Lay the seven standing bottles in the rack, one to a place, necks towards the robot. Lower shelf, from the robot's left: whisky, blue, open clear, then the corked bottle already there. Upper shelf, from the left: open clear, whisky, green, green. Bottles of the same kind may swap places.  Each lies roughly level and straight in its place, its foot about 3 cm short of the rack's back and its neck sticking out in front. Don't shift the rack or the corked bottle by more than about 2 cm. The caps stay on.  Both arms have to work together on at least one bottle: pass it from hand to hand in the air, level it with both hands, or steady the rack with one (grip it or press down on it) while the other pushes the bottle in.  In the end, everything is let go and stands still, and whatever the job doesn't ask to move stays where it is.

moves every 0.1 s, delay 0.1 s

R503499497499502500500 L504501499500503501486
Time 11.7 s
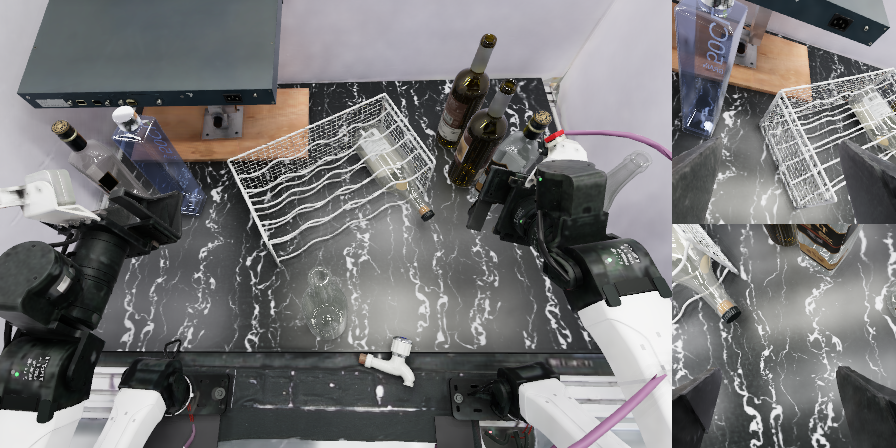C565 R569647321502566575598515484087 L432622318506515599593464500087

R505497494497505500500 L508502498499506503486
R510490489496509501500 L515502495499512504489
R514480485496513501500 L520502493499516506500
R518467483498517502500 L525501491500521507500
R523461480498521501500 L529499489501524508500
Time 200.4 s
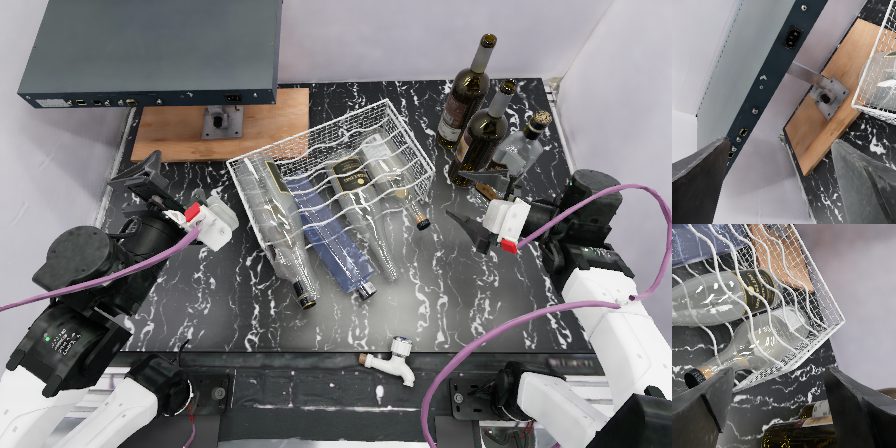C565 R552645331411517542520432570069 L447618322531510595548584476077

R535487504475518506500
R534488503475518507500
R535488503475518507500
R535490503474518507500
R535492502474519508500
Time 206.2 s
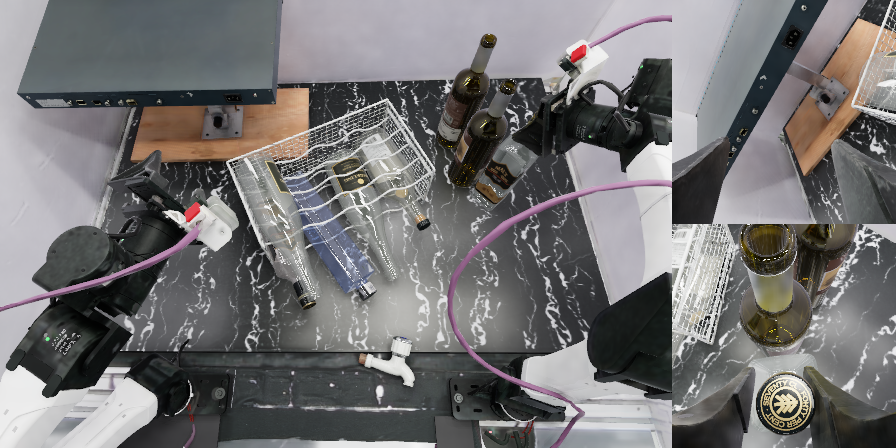C565 R584639360447549569579500561038 L447618322531510595548584476077

R506513499497503498500
R505512499497503498500
R504510499498502499500
R503505500499502499488
R502501501500501499488
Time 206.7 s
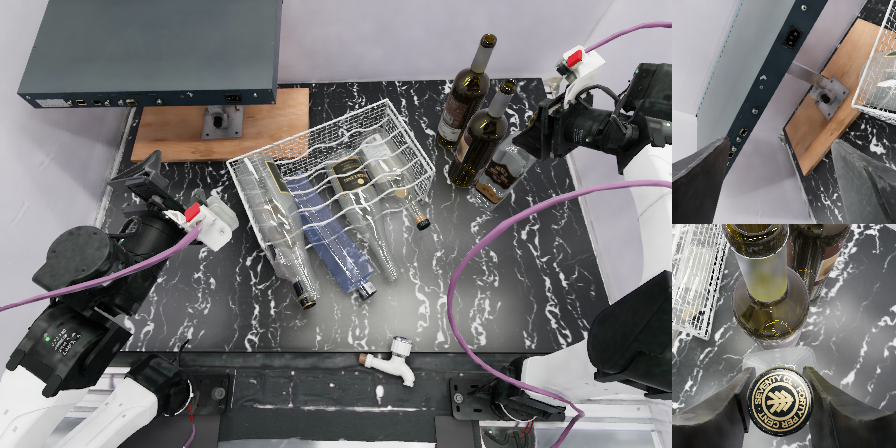C565 R585642360449552569581501559036 L447618322531510595548584476077

R501499500500500500491
R500499500
hold
hold
R500499500500500500473
R500499500500500500473
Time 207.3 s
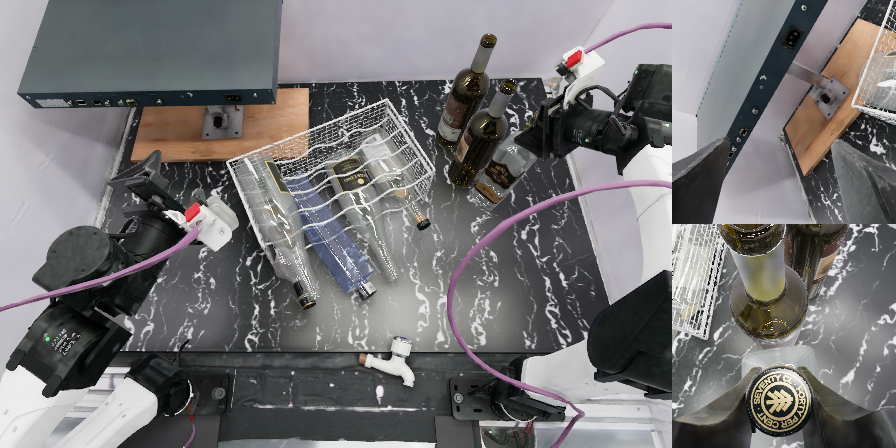C565 R585642360450552569581501558028 L447618322531510595548584476077

R500499500500500500474
R500499500500500500474
R500499500500500500474
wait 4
R499494502503499500490
R499488505505498500490
R498485504506498500490
R497482504507498500490
R497476503507497500490
R497470503507497500490
R497458502507497500490
R497445501507498499490
R497436501510497499490
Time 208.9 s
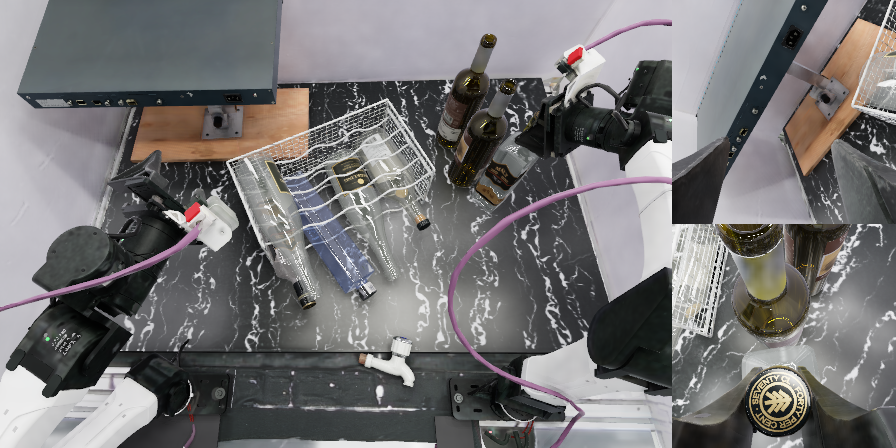C565 R585640359449555567581505558027 L447618322531510595548584476077

R496431502513496498490
R494438497514495497490
R492447492513494497490
R488450482514492496490
R484446472516490495490
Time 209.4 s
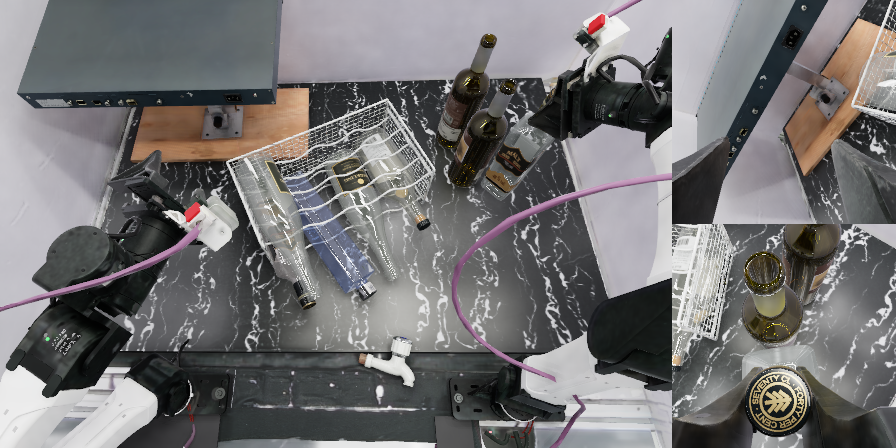C565 R585629359450554567581501559027 L447618322531510595548584476077

R475433459523486492490
R476431464525488493490
R479435472524489495490
R473438467525486495490
R469448466525484495490
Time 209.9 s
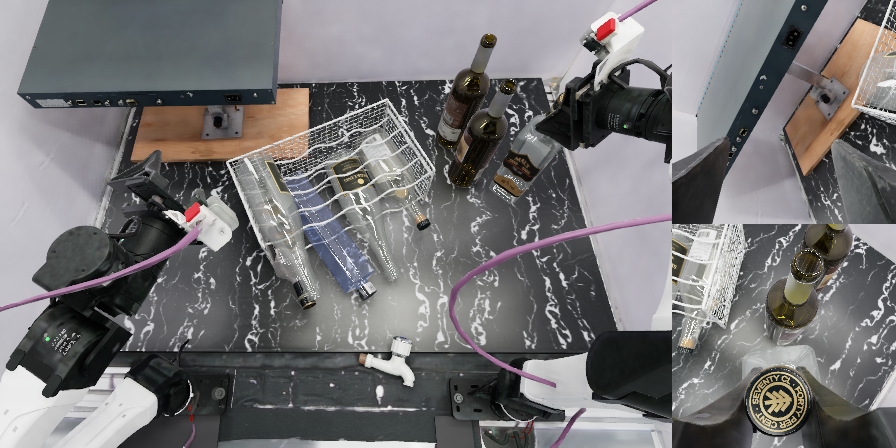C565 R582619349450552569577491563027 L447618322531510595548584476077

R465448460526483493490
R462443456529482493490
R468444468528484495490
R469446470529484495490
R469451471529484494490
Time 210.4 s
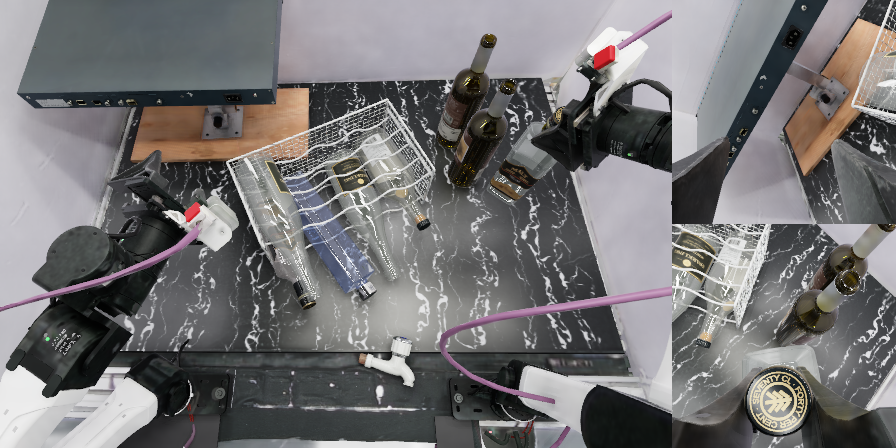C565 R573610336445546570569478569027 L447618322531510595548584476077

R468454470530483493490
R464449466534482492490
R463442465539481491490
R467444471538482492490
R467443472541481491490
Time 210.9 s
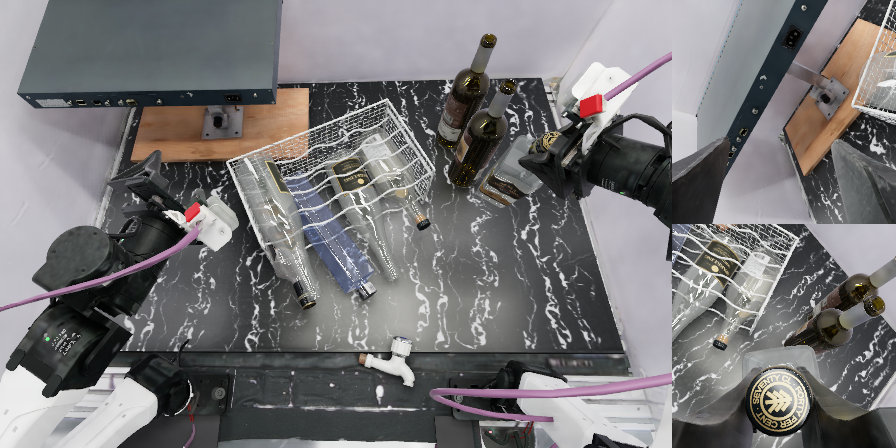C565 R564608325440541569560467573027 L447618322531510595548584476077

R467443473543481490490
R465446473546480489490
R464445472549480489490
R466446475551480490490
R468447478553481491490
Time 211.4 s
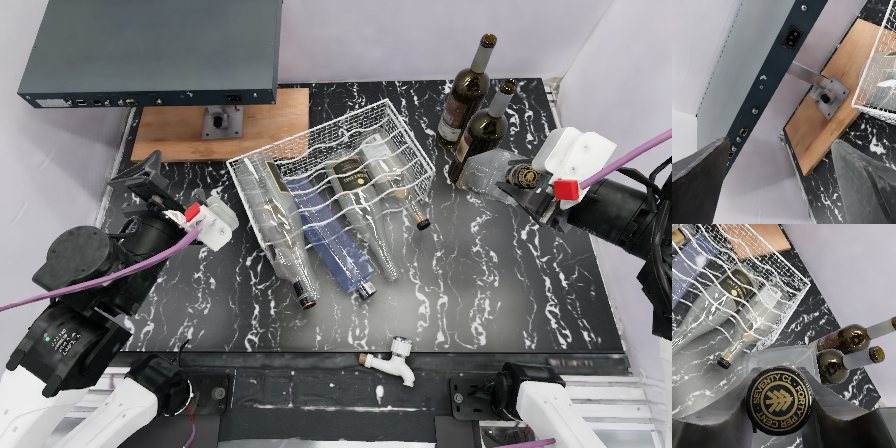C565 R552604314430531564544447573027 L447618322531510595548584476077

R470450482554482492490
R470452484555482492490
R470456486556483494490
R470457487558483495490
R472459488558485497490
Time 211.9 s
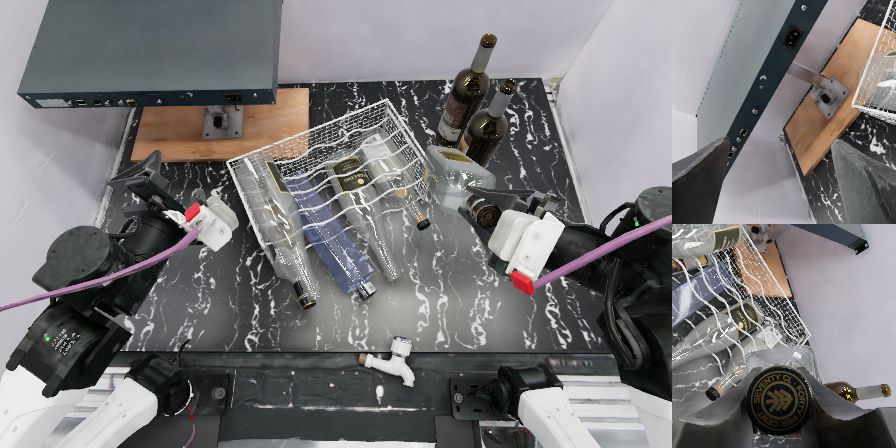C565 R540610307417521552523428565027 L447618322531510595548584476077

R475458488558486499490
R478454490557488501490
R481451490556489503490
R482448490555490505490
R483447489554491507490
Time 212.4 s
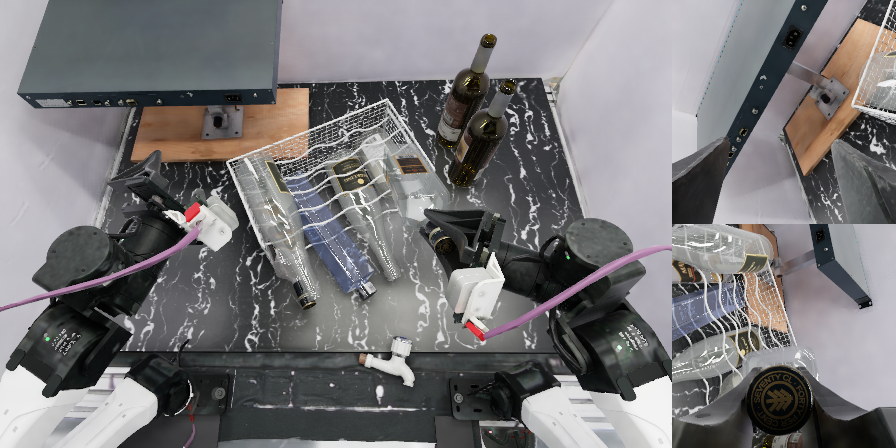C565 R529622304410518539506415552027 L447618322531510595548584476077

R484447488553491508490
R485446488552492509490
R487445489551492509490
R488444489550493510490
R488444490549493511490
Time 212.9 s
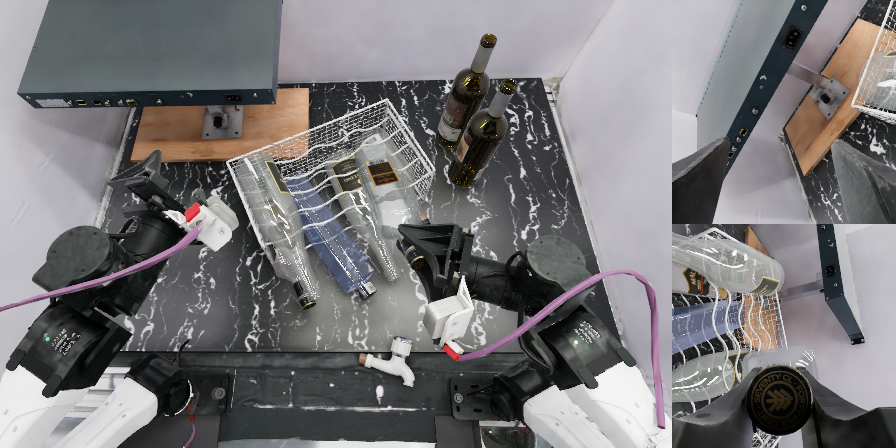C565 R522631302405514529497407537027 L447618322531510595548584476077

R488446491548493511490
R489447491546494512490
R490447490545494512490
R491445490545494513490
R491443490544494513490
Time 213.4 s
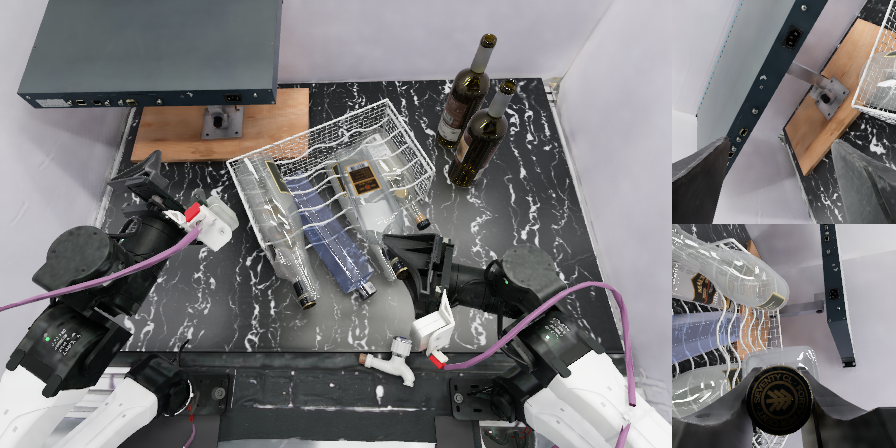C565 R517638301404514523492404526027 L447618322531510595548584476077

R491443491544495514490
R491443490543495514490
R492443490543495514490
R493442492542495515490
R494441493541496515490
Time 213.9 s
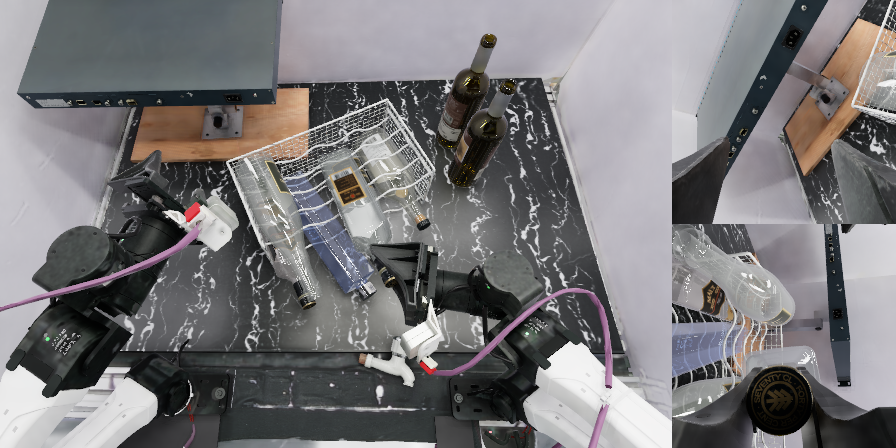C565 R513643299403514518489402518027 L447618322531510595548584476077

R494441493541496516490
R494441491541495516490
R494441492540495516490
R494441493540496516490
R494440492539495516490
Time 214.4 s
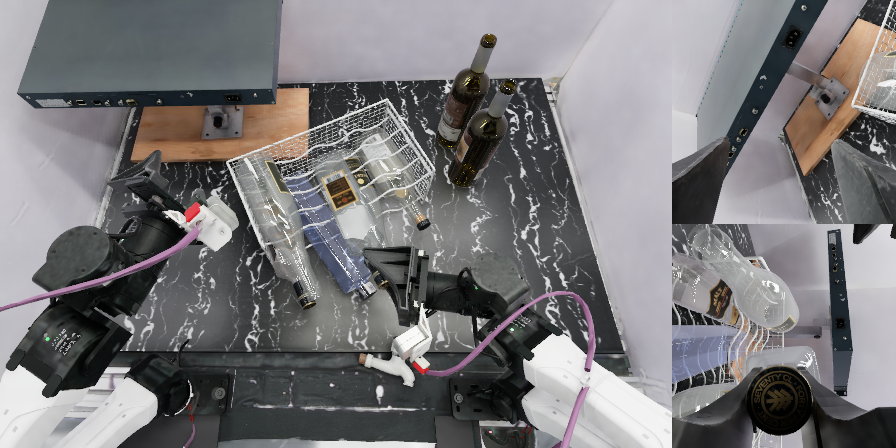C565 R511648300402515516487402512027 L447618322531510595548584476077

R494440492539495517490
R494440493538496517490
R494440494538496517490
R494441494537496517490
R495442496534496516490
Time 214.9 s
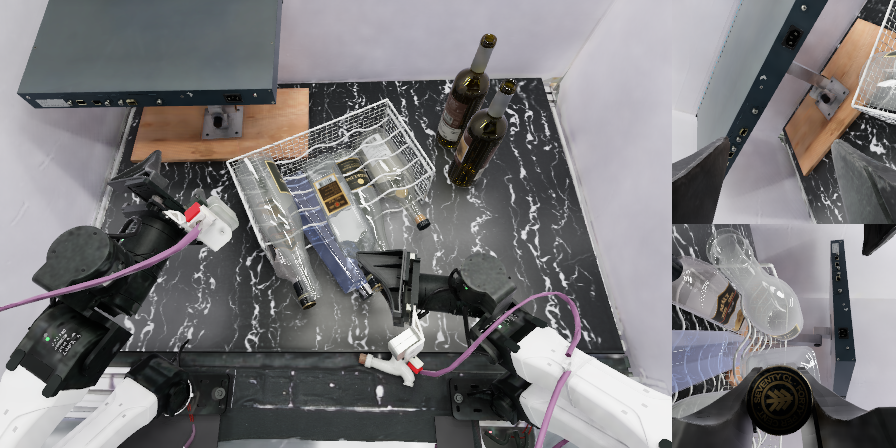C565 R508652300402515513486401508027 L447618322531510595548584476077

R496444496532497516490
R497446496530497515490
R497449496529497514490
R497449496527497514490
R497450496526497513490
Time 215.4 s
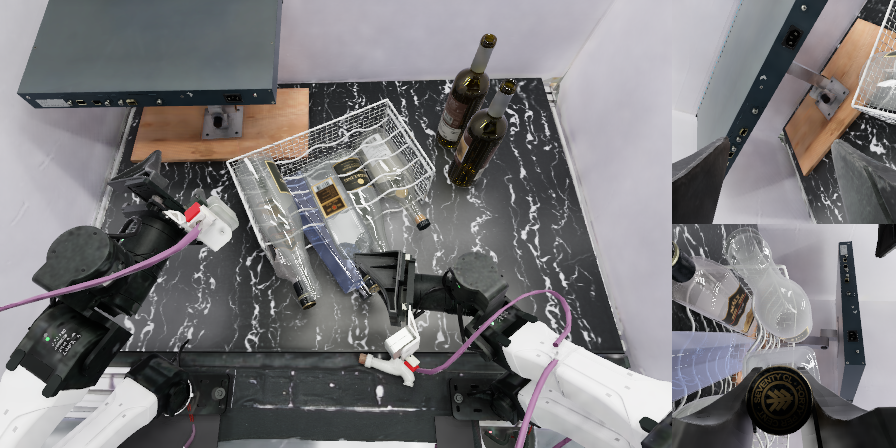C565 R508655300402517512484402508027 L447618322531510595548584476077

R497452496525497513490
R498454496524497512490
R498457496522497512490
R498459496521497511490
R498462496520497510490
R498464496518497510490
R498467496517497509490
R498470496516497509490
R498471495516497508490
R499473495515497508490
R499472495515497508490
R499471495515497508490
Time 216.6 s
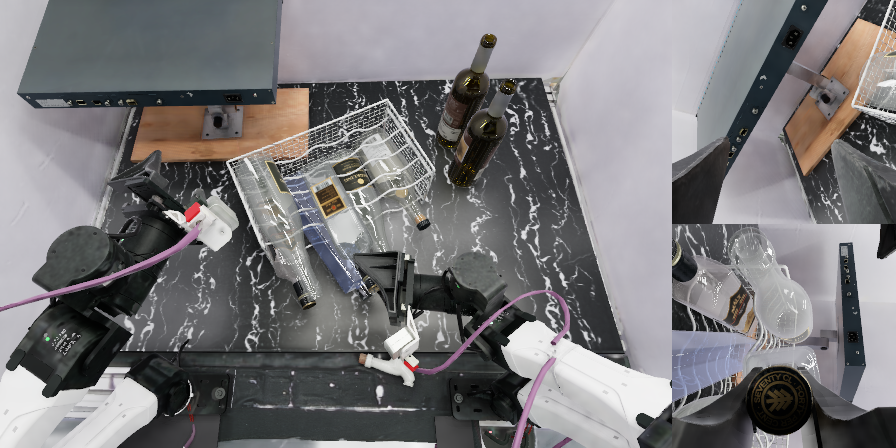C565 R508655300402517512484402507026 L447618322531510595548584476077

R498471496514497508490
R498471496514497508490
R498471496514497508490
R498471496514497508490
R498471496514497508490
R498471496514498508490
R499471497514498508490
R499471499513499508490
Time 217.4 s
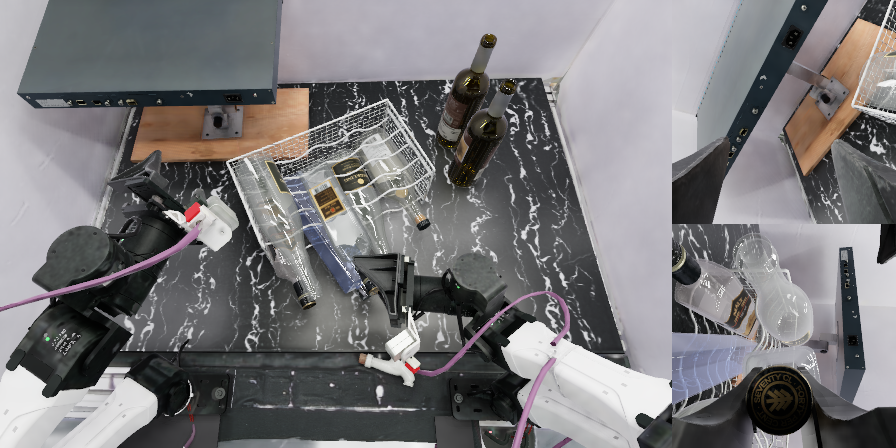C565 R508656299402517511483402507026 L447618322531510595548584476077

R498471501513499508490
R498471503513500508490
R498474503512500507490
R499477503510501506490
R499482503507501505490
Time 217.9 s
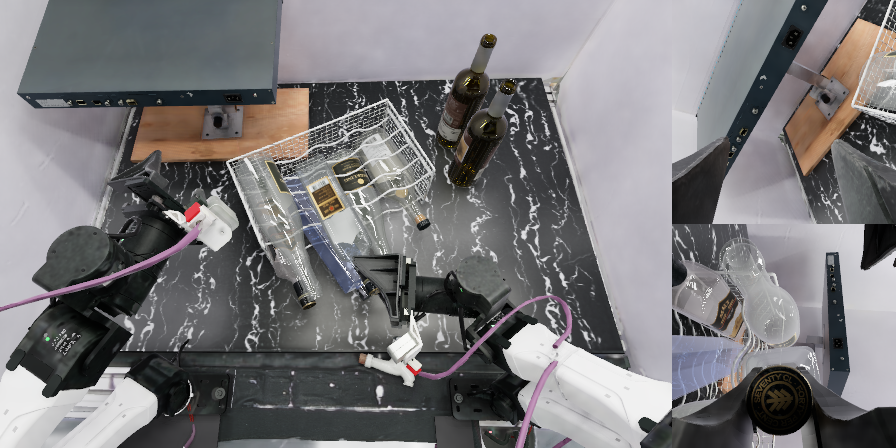C565 R507652299401513510487401500026 L447618322531510595548584476077

R499487502505501504490
R499491503503501503490
R499494503
R499496503
R499497502
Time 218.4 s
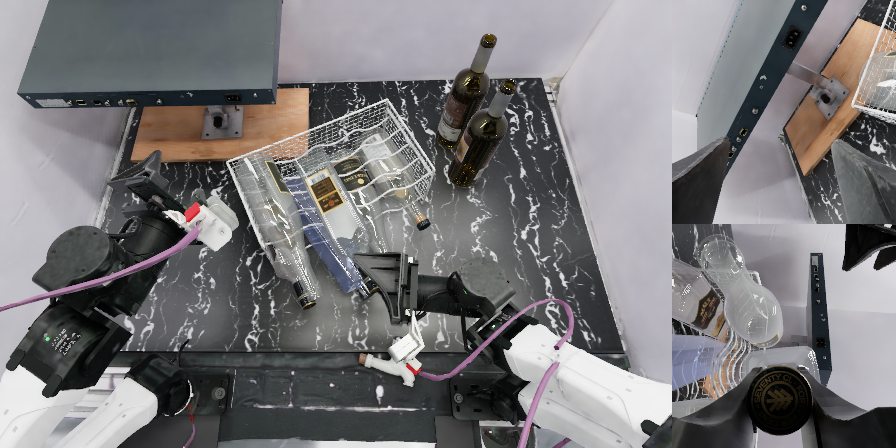C565 R507649299401510511490401495026 L447618322531510595548584476077

R499497502
R499498502
R500498502
R500497502
R500496502
R500496502
